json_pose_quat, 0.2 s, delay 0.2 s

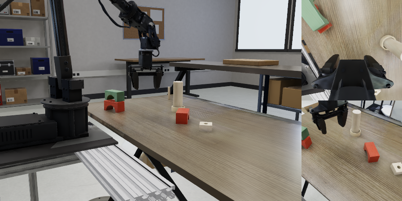R 239 64 86, 0 1 -100, 97 -26 0, 50. Camera -142 -599 186, 50 84 -19, 86 -51 0
{"arm": {"position": [0.239, 0.064, 0.086], "rotation": [0.004, -0.793, -0.610, -0.005], "gripper": 0.050}}

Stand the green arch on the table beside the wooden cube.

{"arm": {"position": [0.210, 0.124, 0.096], "rotation": [0.001, -0.691, -0.723, 0.003], "gripper": 0.051}}
